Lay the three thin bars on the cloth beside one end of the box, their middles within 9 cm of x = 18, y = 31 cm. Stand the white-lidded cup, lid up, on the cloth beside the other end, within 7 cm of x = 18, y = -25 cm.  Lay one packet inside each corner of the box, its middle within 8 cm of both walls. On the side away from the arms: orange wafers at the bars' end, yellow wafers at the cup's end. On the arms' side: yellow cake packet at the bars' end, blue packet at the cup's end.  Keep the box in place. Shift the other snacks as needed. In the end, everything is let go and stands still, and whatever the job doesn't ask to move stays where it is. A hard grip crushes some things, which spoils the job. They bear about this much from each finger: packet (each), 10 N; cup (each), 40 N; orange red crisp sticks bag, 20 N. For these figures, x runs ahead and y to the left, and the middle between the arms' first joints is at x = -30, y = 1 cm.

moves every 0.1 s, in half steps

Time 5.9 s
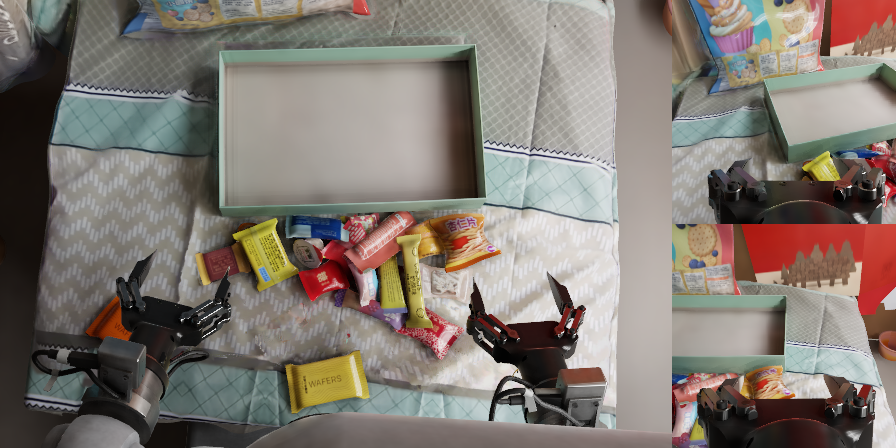C578 R558758291492558581600501509088e575679147 L459761295519558579597500476088e419680158

R483506489493490490488
R465514480487480479488
R455510481484474477491
R455508481485474479500e548508525
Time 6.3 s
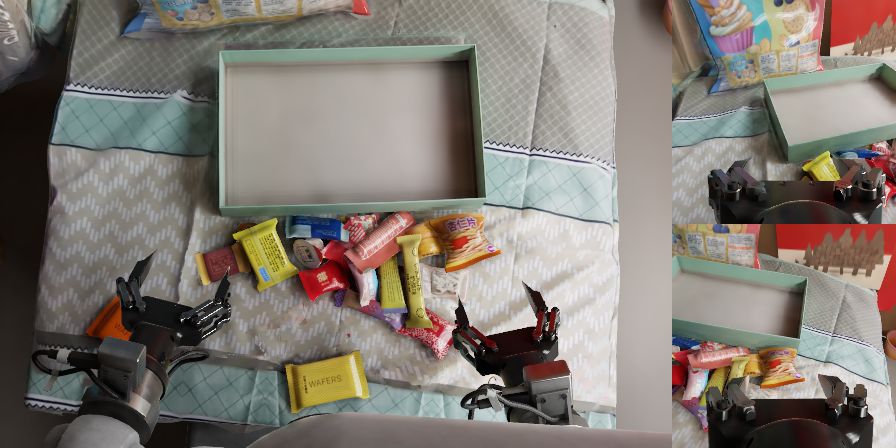C578 R552761288490566574597490521077e579680148 L459761295519558579597500476088e419680158

R457508481487472479500
R455510481487470481500
R455510481485470483500
R455510481485470483500
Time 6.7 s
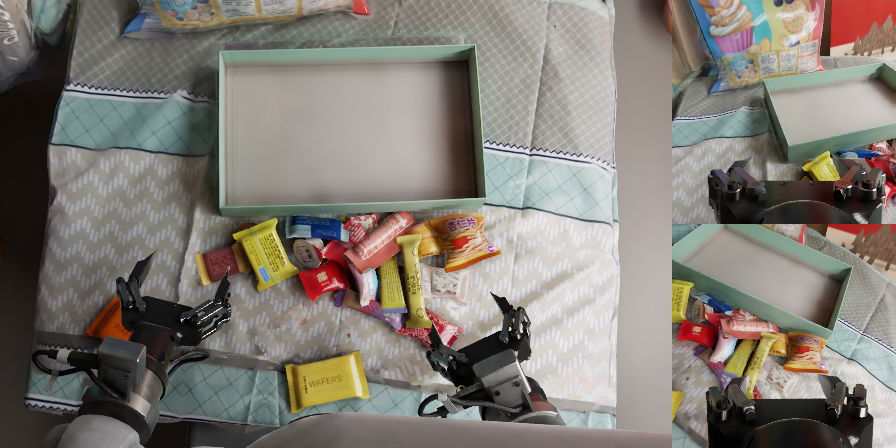C578 R542764283486577562586479546076e586683155 L459761295519558579597500476088e419680158

R455508481487470483500
R455512479487470483500e327534457
R460518468481470483500e360530479
R462520468481468483500e420528505
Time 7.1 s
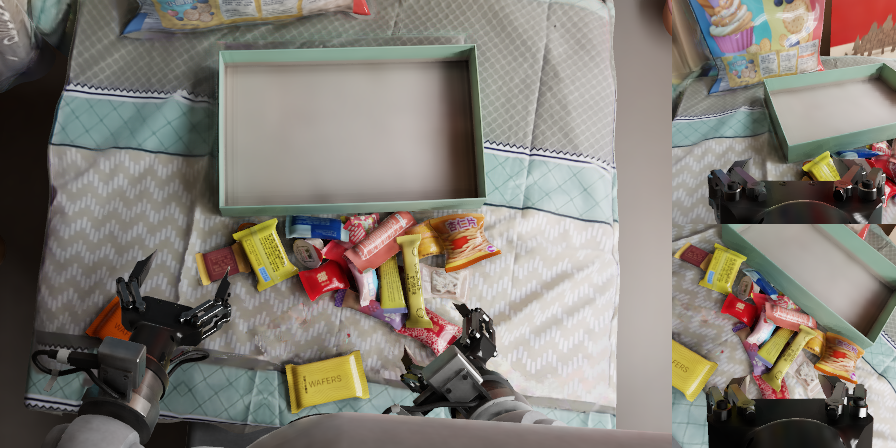C578 R532767279483585549570475567076e567689153 L459761295519558579597500476088e419680158

R461512482487470489500
R455512481487468491500
R459514479487466489500e502532534
R457514479487466491500e504532538
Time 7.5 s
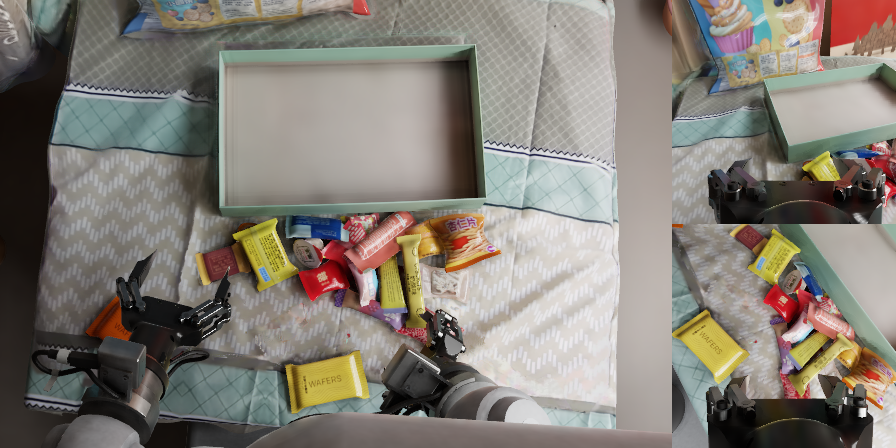C578 R524769275480591538552477582076e565695158 L459761295519558579597500476088e419680158

R455514481488466493500
R457514481488464495500
R461516478488464495500e521532553
R461516478490464495500e515530551
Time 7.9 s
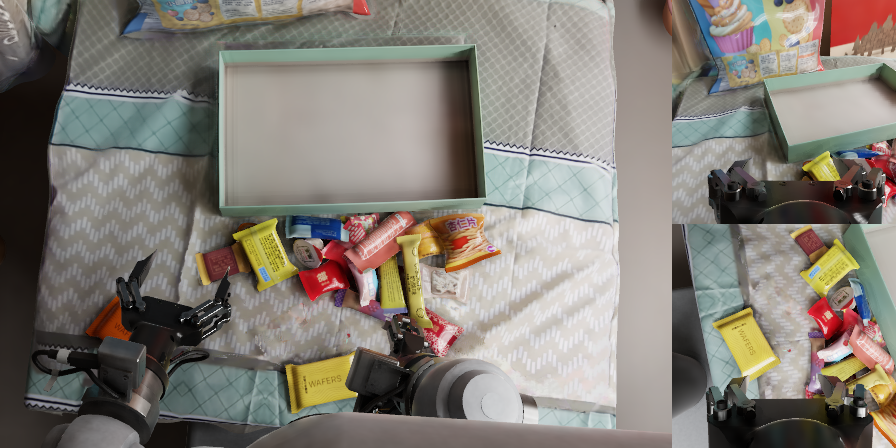C578 R513773270476595521525485596076e570702169 L459761295519558579597500476088e419680158

R459516479490464497500
R463518480490464499500
R479512491494478498500e494516528
R486516493494482500500e492514525
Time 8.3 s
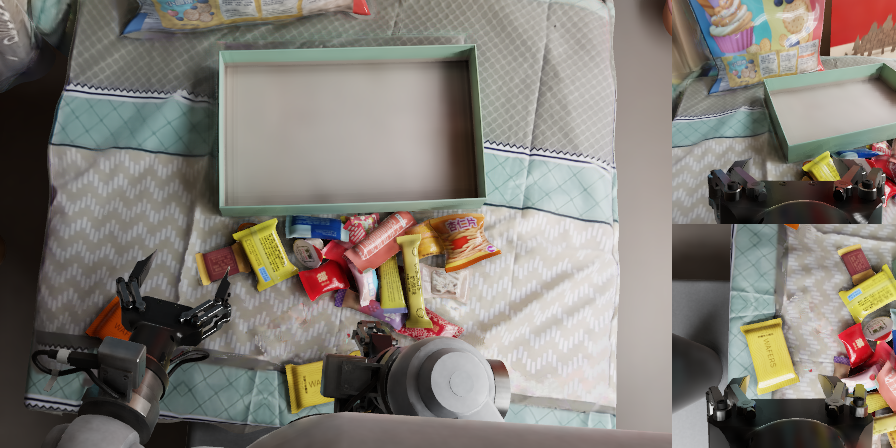C578 R505776266474596510503491599076e572707178 L459761295519558579597500476088e419680158

R481518489492478501500
R486520493492478499500
R492512497496486500500
R496512498498490502500
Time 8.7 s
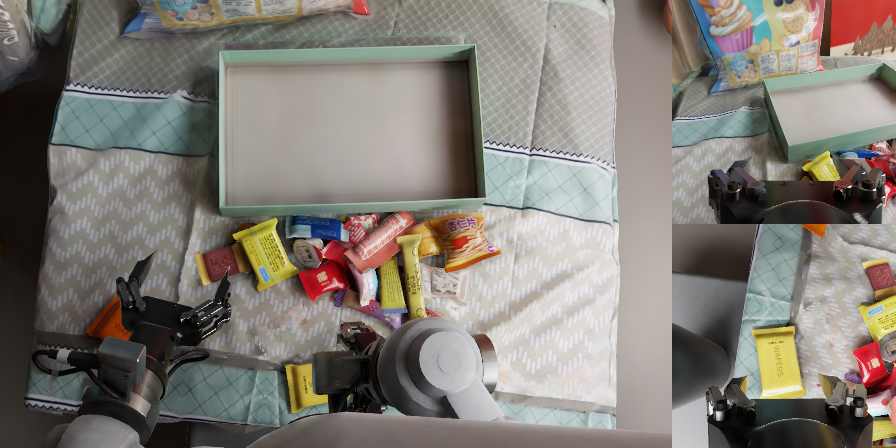C578 R502779265472596503491495599076e572709184 L459761295519558579597500476088e419680158

R496514496496490500500
R496516498496488500500e524506535
R494516498496488502500e530506536
R500518500498488500500
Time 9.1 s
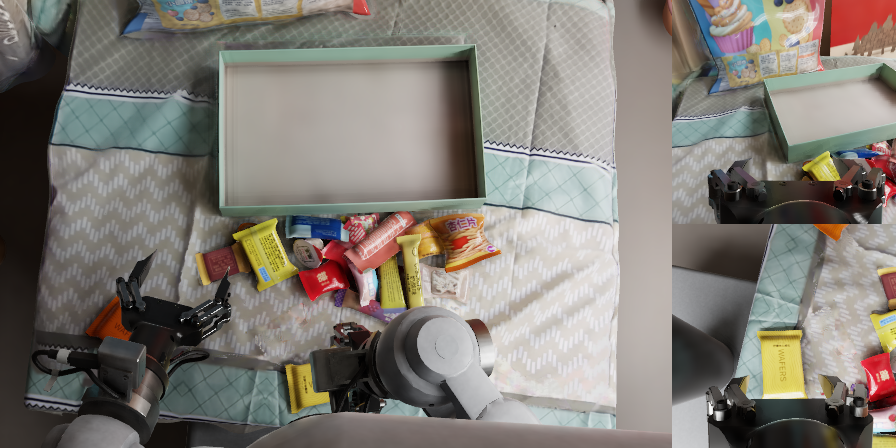C578 R501782264471596498483497598076e576710189 L459761295519558579597500476088e419680158

R496514498498490500500
R498508498
Re513500513
Re513500511
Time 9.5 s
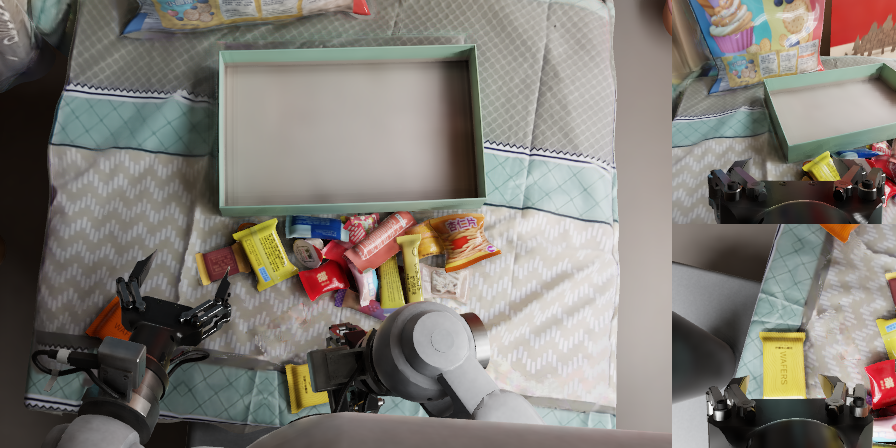C578 R500783264471596496480498598076e577711192 L459761295519558579597500476088e419680158

hold
hold
hold
R498506498
R496512498
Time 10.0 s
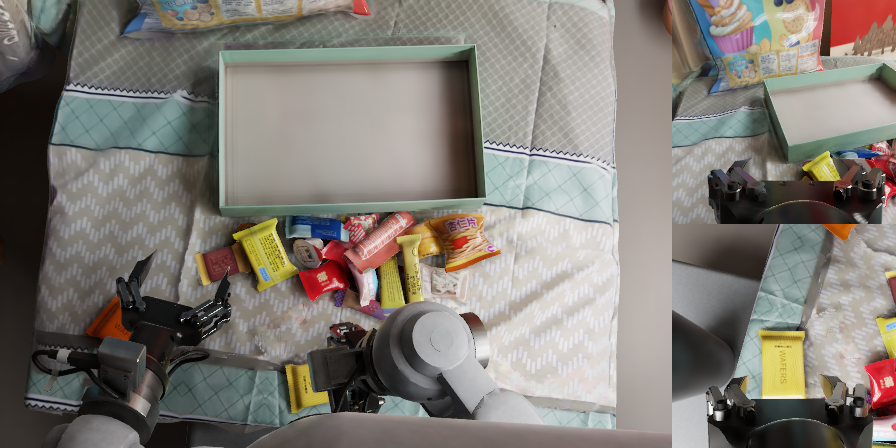C578 R500784264471596496480498598076e577711192 L459761295519558579597500476088e419680158

R496510496
R494510496e511500513
R494512496e513500515
R500512500
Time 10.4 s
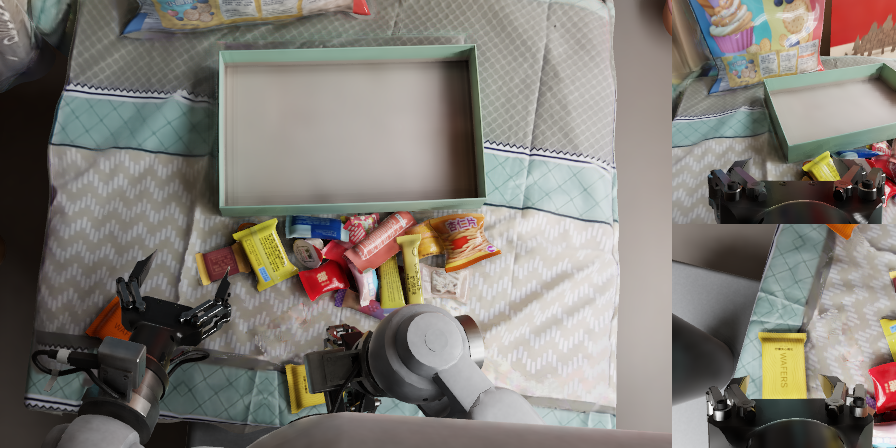C578 R499786264471596496480498598076e579711194 L459761295519558579597500476088e419680158

R498512498
R496514498
R494510496
R494510496
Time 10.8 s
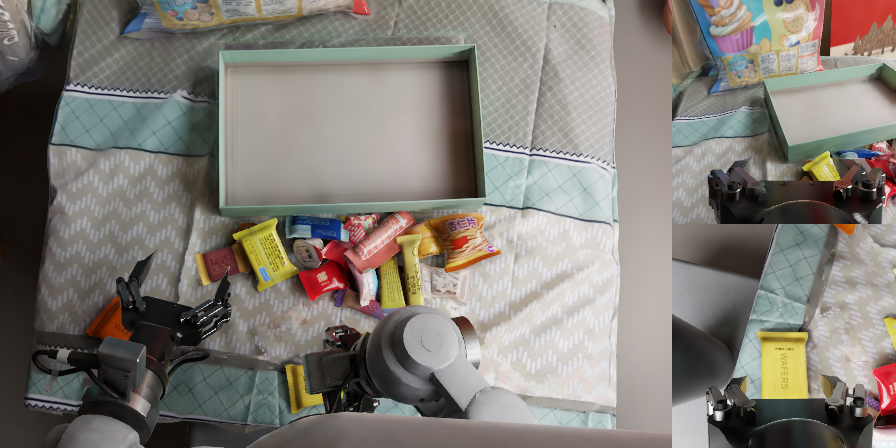C578 R499789264471596496480498598076e578711194 L459761295519558579597500476088e419680158

R494512496
R496512496e505500510
R494512496e507500510
R498514500
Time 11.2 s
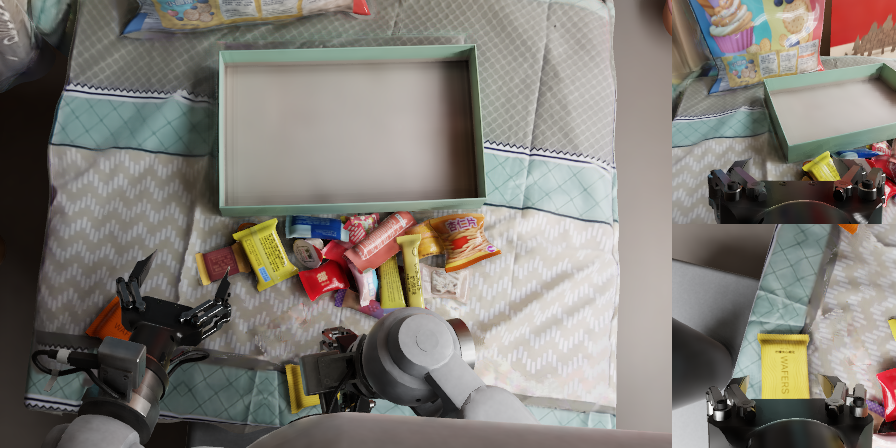C578 R498791264471596496480498598076e579711195 L459761295519558579597500476088e419680158

R498512498
R496508498
R496506498
R496506498
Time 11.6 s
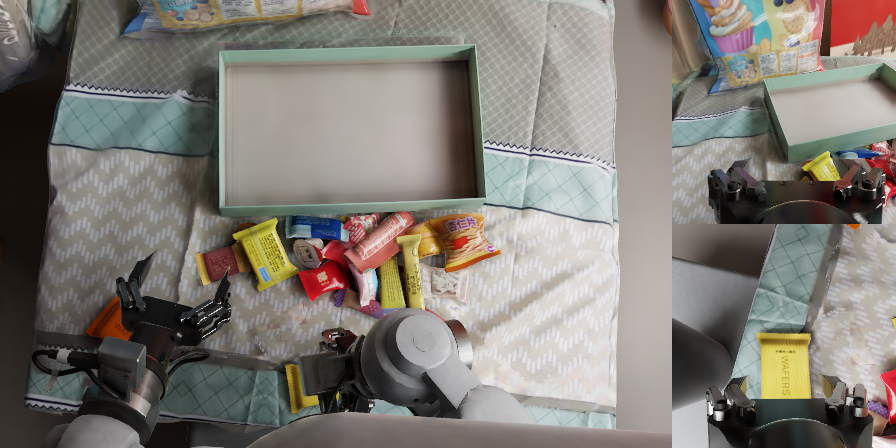C578 R497793264471596496480498598076e578711195 L459761295519558579597500476088e419680158

R496508498
R494508498
R496506498
R496506498
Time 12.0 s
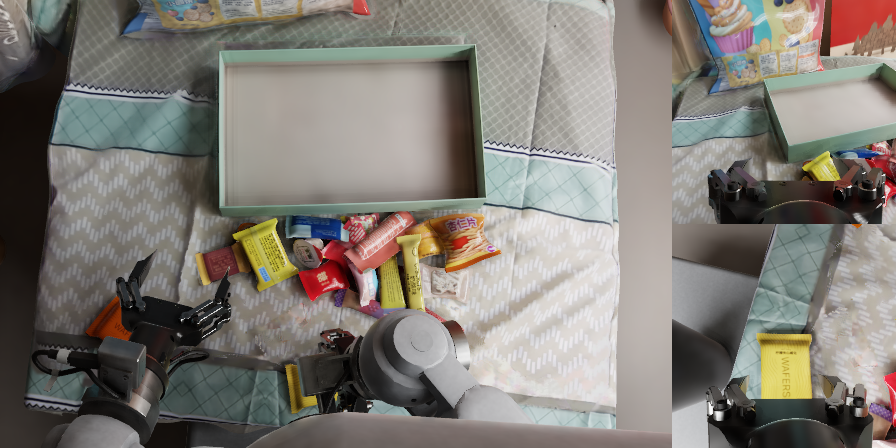C578 R497794263471596496480498598076e578711195 L459761295519558579597500476088e419680158

R496506498
R494506498
R494506498
R496502498
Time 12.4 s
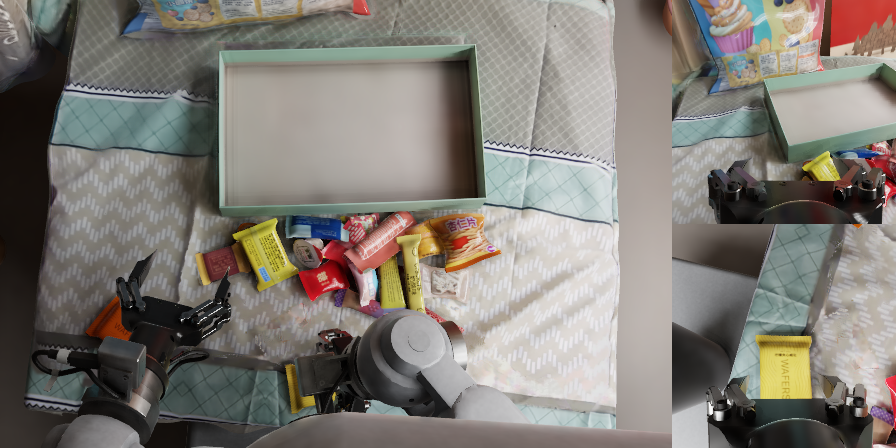C578 R496795263471596496480498598076e577712195 L459761295519558579597500476088e419680158

R500498498
R500500500
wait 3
R500498500
R500494500
R500496500500500500495
R500498500500500500495
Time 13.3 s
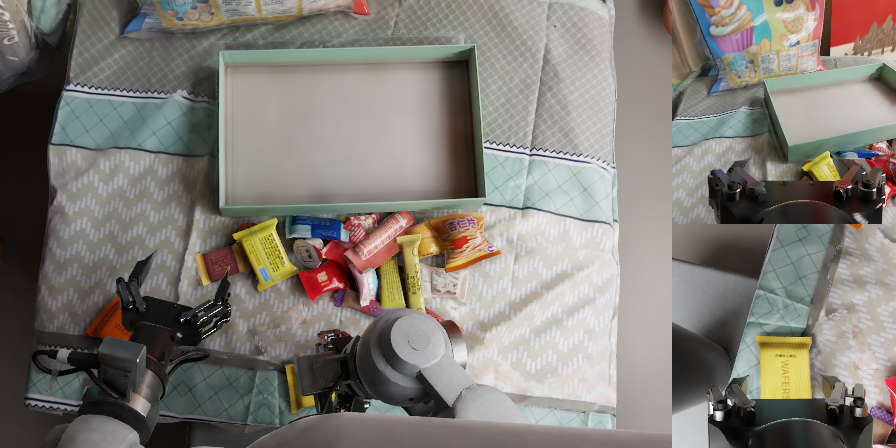C578 R496795263471596496479498598074e577712195 L459761295519558579597500476088e419680158

R500498500500500500494
R500498500500500500494
R500498500500500500494
R502500500500500500494
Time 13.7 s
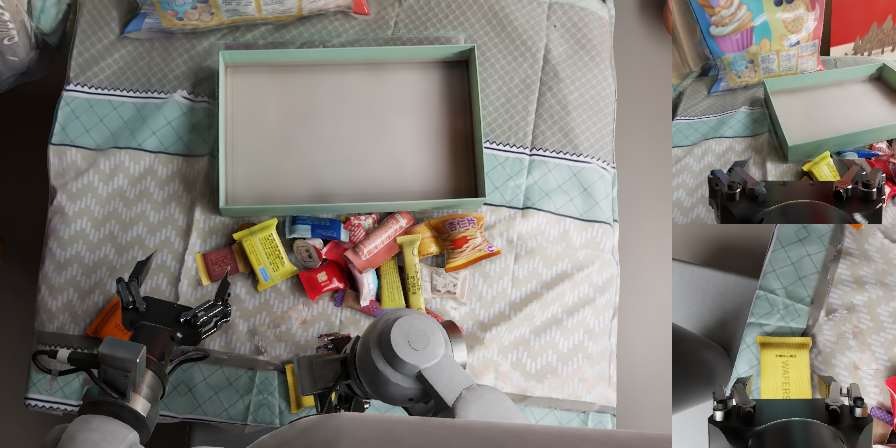C578 R496795263471596496479498598066e577712195 L459761295519558579597500476088e419680158

R502500502500500500494
R500500502500500500494
R500500500500500500494
hold
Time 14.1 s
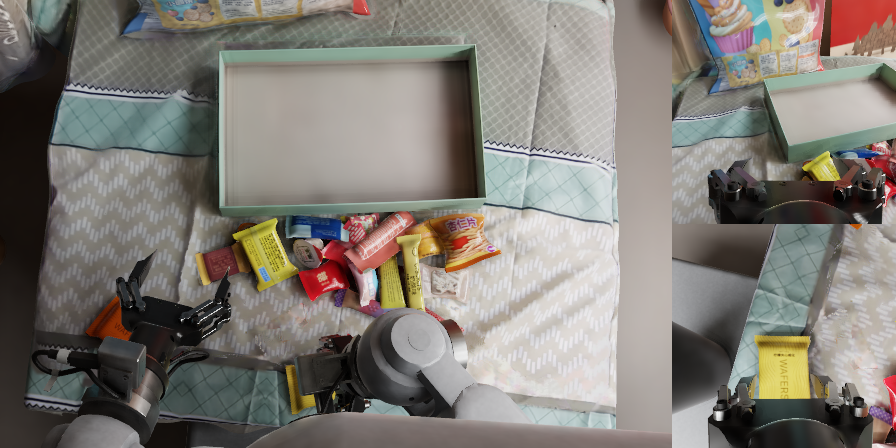C578 R496794264471596496479498598060e577712195 L459761295519558579597500476088e419680158

hold
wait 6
R500480500500500500495
R500460500500500500507
R498436504
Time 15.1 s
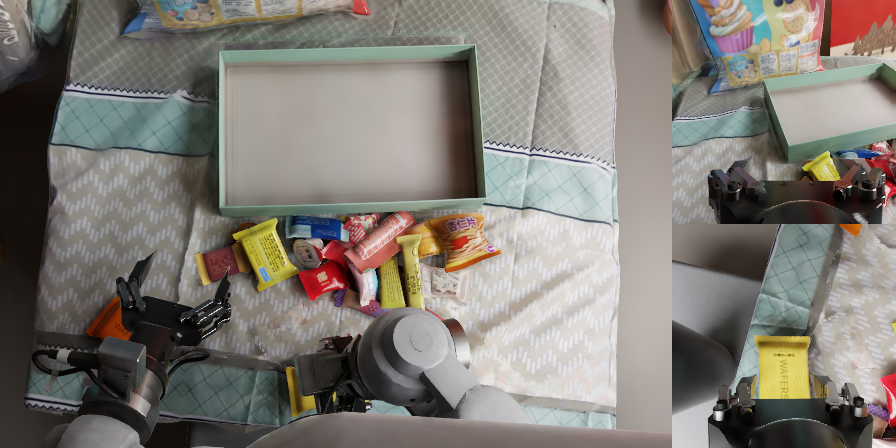C578 R497789262471596495480499598059e578711195 L459761295519558579597500476088e419680158

R498422506
R497420510
R497424508
R496456506
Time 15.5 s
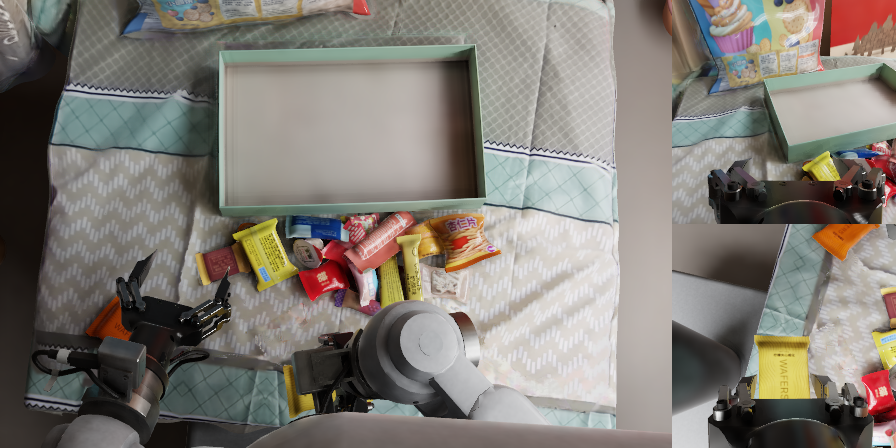C578 R496775263471596495480499598059e580711198 L459761295519558579597500476088e419680158

R499486508e498500498
Re494500492
hold
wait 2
R508496526
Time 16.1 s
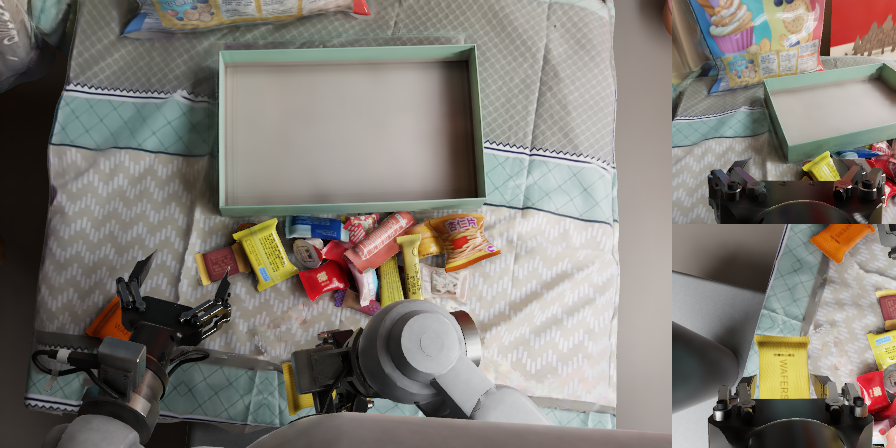C578 R496774264471596495479498598059e581711200 L459761295519558579597500476088e419680158

R517494551502502500500
R528498568502504498500e522500557
R528498564
R531500570502504498500
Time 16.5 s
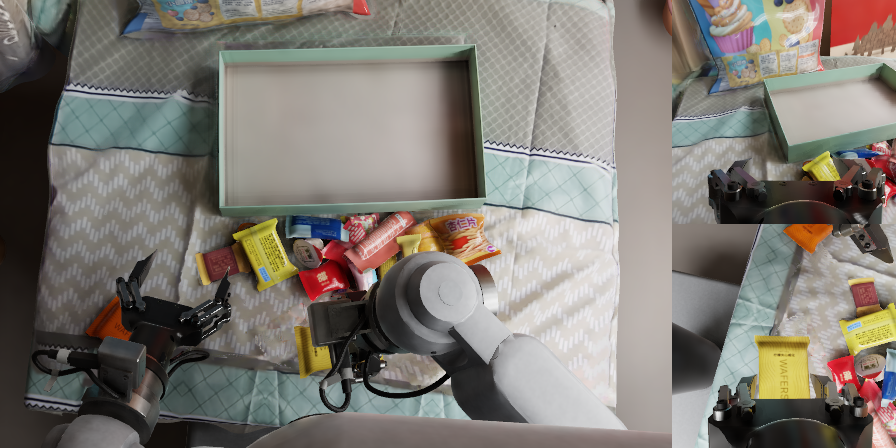C578 R501773276471596496481498598059e586711212 L459761295519558579597500476088e419680158

R529500570e511496547
R526500566
R531500570500504498500
R530502568
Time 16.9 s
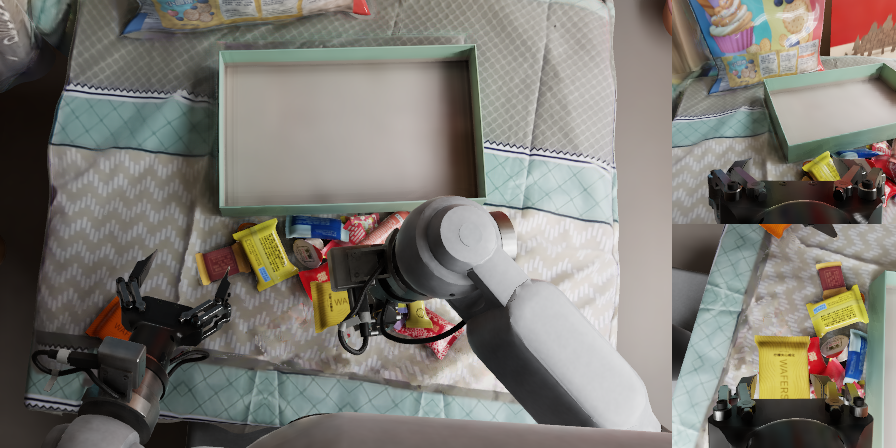C578 R506773290471596497483498599059e588710222 L459761295519558579597500476088e419680158

R530502568502504500500
R530502568500504500500
R528502568500504498500
R527500570500504498500e516482555
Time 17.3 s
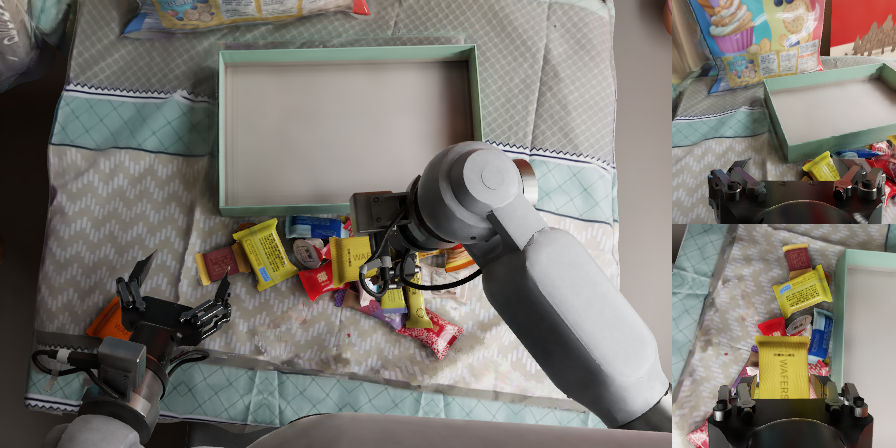C578 R511773303471596498485498599059e588708230 L459761295519558579597500476088e419680158

R524500565500504500500e520478555
R532502568
R530504566500504498500
R526502568
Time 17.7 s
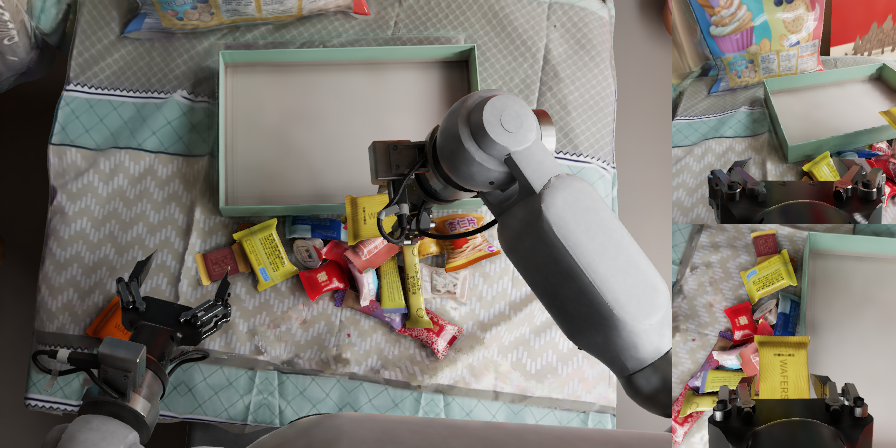C578 R517773317471596499488498599059e590705240 L459761295519558579597500476088e419680158

R526500566e518470555
R526500566500504500500e524464559
R537502570
R530504564500504500500
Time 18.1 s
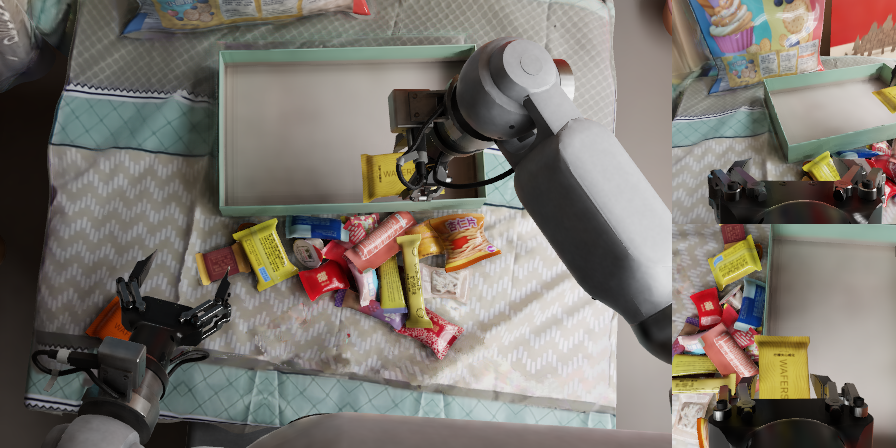C578 R522773330471596499489498599059e592700251 L459761295519558579597500476088e419680158

R526502566
R526500568500504500500e505466554
R526500568500506498500e508458558
R536502568500504496500
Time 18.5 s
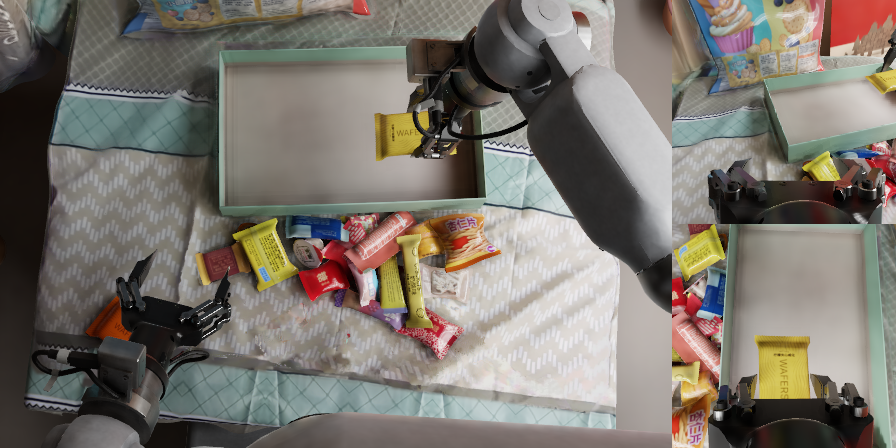C578 R527772344471596500492498600059e591694261 L459761295519558579597500476088e419680158

R530502566500504498500
R526508566
R526512564500504500500e487466549
R525532552e487470543
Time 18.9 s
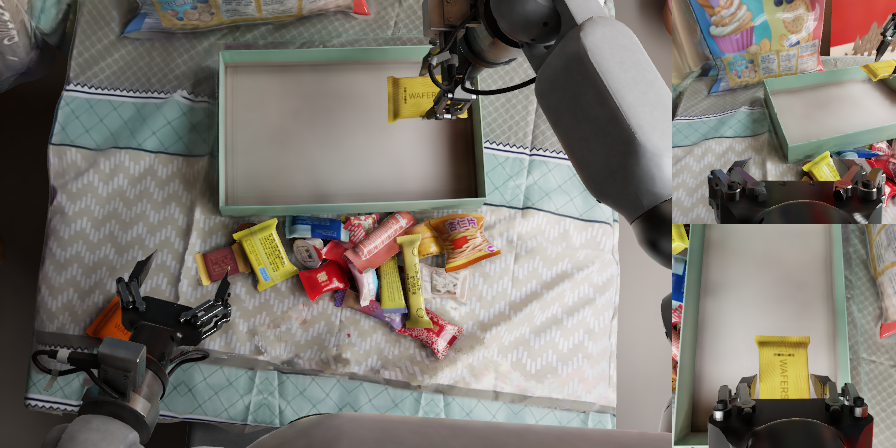C578 R530774355470595501494497600059e588690269 L459761295519558579597500476088e419680158

R527548540
R513538515
R506534506
R502536506
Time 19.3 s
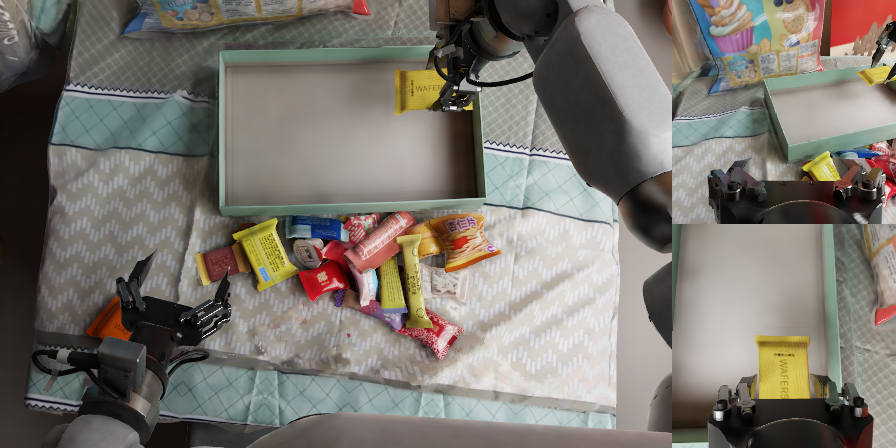C578 R533782361471596501494497600059e583688273 L459761295519558579597500476088e419680158

R502538500e493496508
R504530500e499494508
R508522501
R502518502
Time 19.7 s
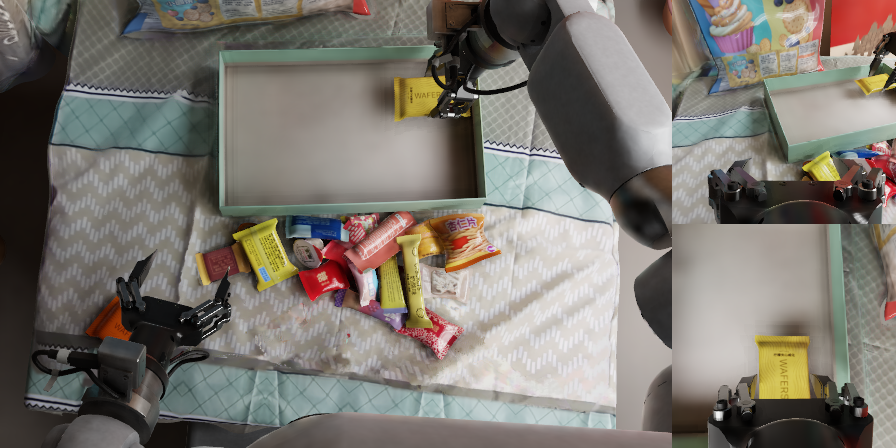C578 R533788361471596501494498600059e581688275 L459761295519558579597500476088e419680158

R500518500
R500516500
R502516500
R502518500
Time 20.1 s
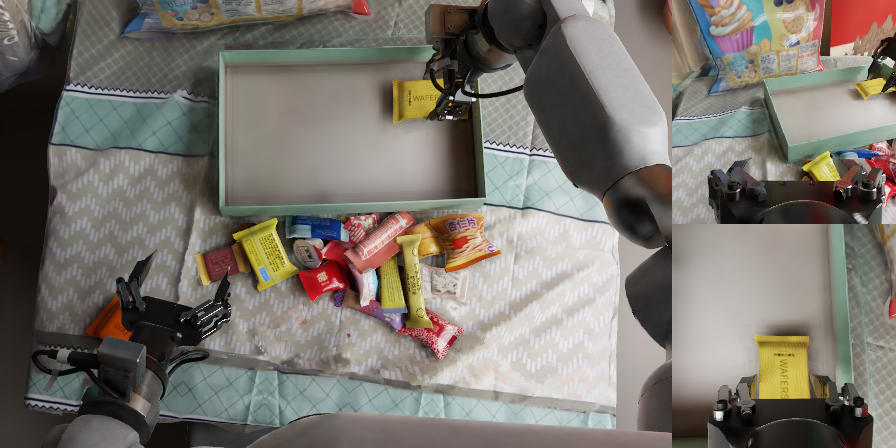C578 R533791361471596501494498600059e580688275 L459761295519558579597500476088e419680158

R502516500
R502508500
Re506494504
hold
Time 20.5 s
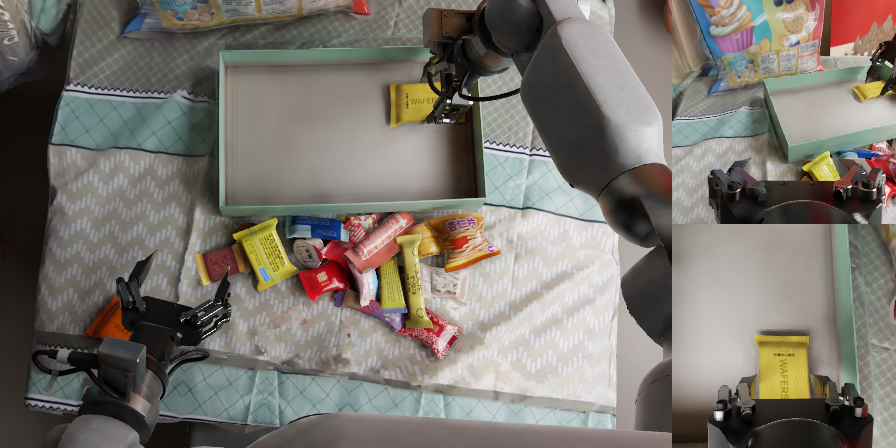C578 R532793360470596500494498600059e579688276 L459761295519558579597500476088e419680158

R508500501
R506500502
hold
hold
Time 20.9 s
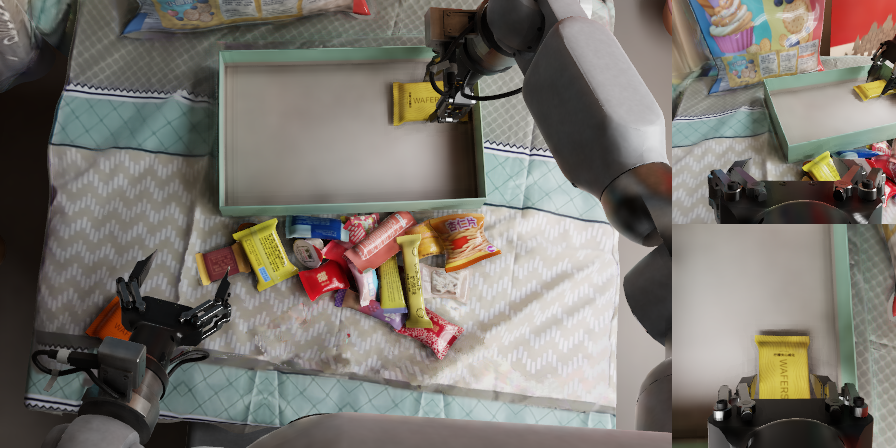C578 R533793361471596501494498600059e579688276 L459761295519558579597500476088e419680158

hold
hold
hold
R500498502500502500514 L489508491488492493487
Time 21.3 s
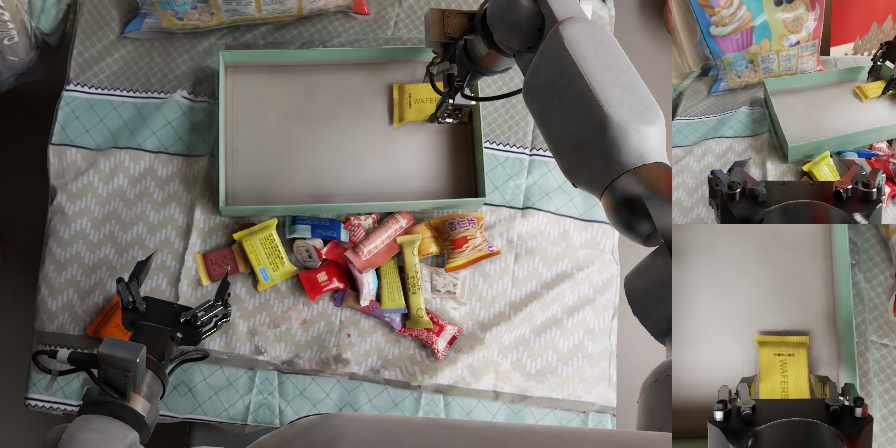C578 R534793360471596501494498600059e580688276 L459761295519558579597500476088e419680158

R500498502500502500511 L479514481477484485487
R506474502500500500507 L473510484477480485491
R514450501 L471512482475480488500e494504504
R514444505506516500500 L471510482475478488500e485506511
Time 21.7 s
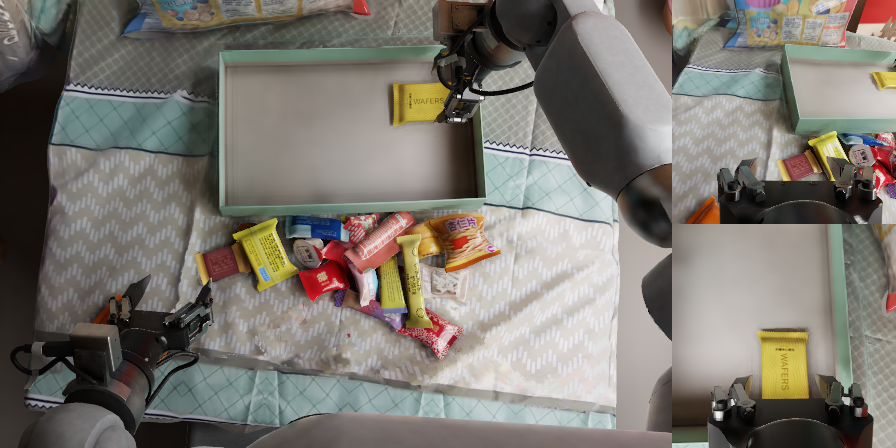C578 R536787361472596502498497600069e584687274 L454766289516572568599485493076e421681157

R508452505510530499500 L471508488477480489500
R502460494510532501500 L473510486477478489500
R500460496512534501500 L471510488477476489500e497518516
R506462494512534501500 L471510488477476489500e444506534
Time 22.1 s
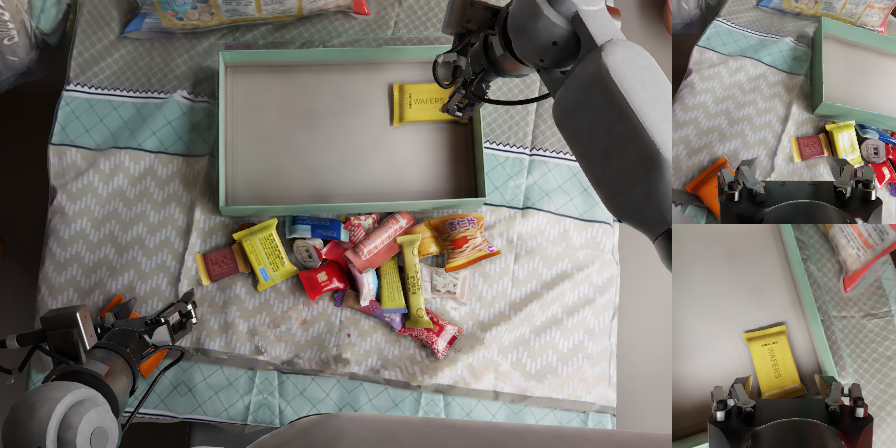C578 R540779361475596515521490597069e593690265 L450768284513581557597477512076e423684159

R505468488512532503500 L469510486478478493500
R513476481512534505500 L475512484476478494500
R514482473512534505500 L475512486478476493500e458512537
R512490465513534509500 L471512488478476497500e474516534
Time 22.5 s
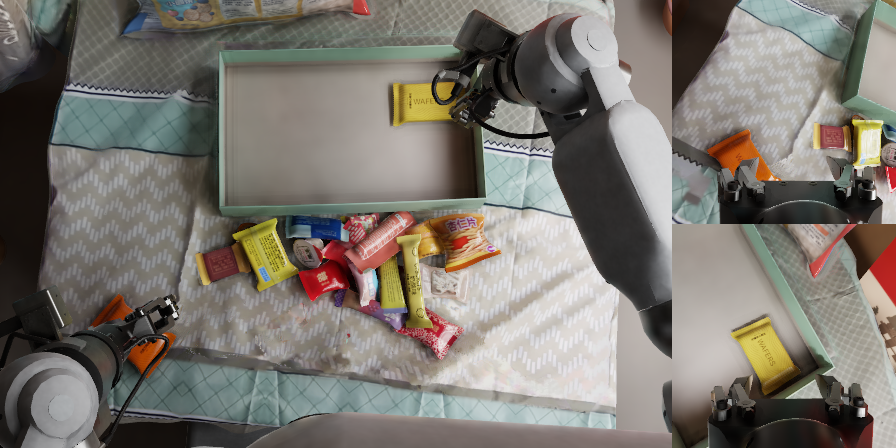C578 R546773358480593531546480587069e587704246 L444772280508591541590476536076e412686166

R512492461513538515500e386584381 L473514484476474498500
R526494462511538513500 L475512488478474497500
R520492465513534513500 L473514488480472497500e494522530
R526494468515534511500 L475516490480472497500e480518537
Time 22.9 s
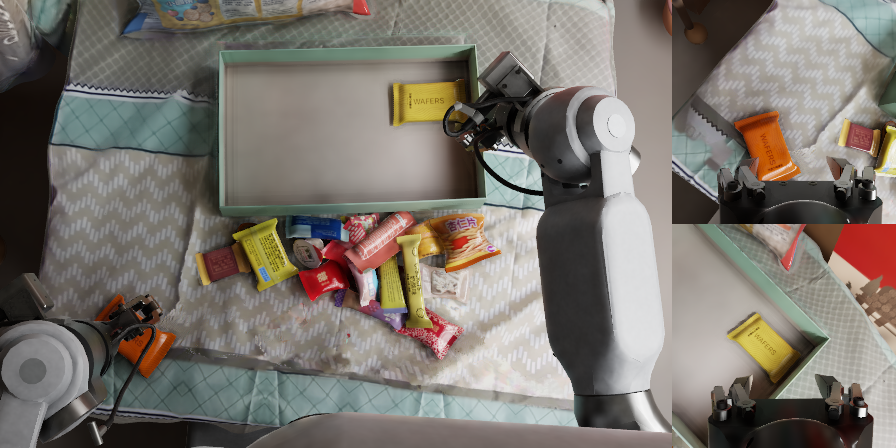C578 R551772351482587546568478570069e568716225 L439775275504597525580482557076e413692172

R526496464513534513500e425516417 L475520488478474501500
R526494464513534515500 L484524493478472501500
R528494466513534515500 L492526497480472501500e483526553
R528496464513532515500 L496530500480472501500e468520560
